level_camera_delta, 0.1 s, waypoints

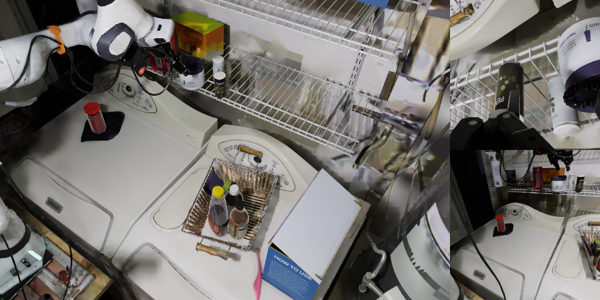R -142 763 985, 46 86 24, -48 1 88, 65. Camera 1210, 0 77 64, 100 0 0

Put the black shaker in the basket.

R580498498501503500500
